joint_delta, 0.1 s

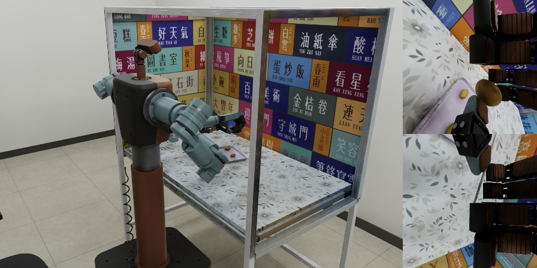R joints 131 -99 6 89 -51 -94 -120, 442 -142 218, 10 -21 -97, -88 44 -18, 4, tips -67 -82 97, -68 -96 101, -43 -100 95, -14 -81 62, 5 -92 52. L joints -113 -84 -76 45 -142 -67 -23, 546 144 135, 52 -17 -84, 70 -47 53, 18, tips -69 83 98, -72 114 108, -46 117 104, -12 83 62, 8 92 53. Camera -723 -1440 851, 56 76 -34, 81 -59 0

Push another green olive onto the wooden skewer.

R523448498413520518530497t500500500i500500500m500500500r500500500l500500501 L437500502377487375539494t500500500i500500500m500500500r500500500l500500500
